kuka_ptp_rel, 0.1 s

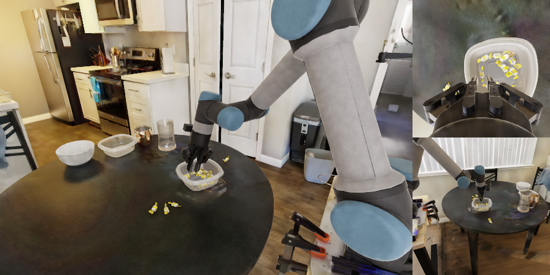R joints -200 -61 110 -142 -76 11, 609 -17 78, 14 22 -97, -49 -83 -26, 23. Camera 129 582 551, 52 -75 -41, -82 -57 -1

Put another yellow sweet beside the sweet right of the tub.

PTP_REL {A1 0.22, A2 0.97, A3 0.09, A4 -1.14, A5 -0.04, A6 1.04}
GRIP(22.7)
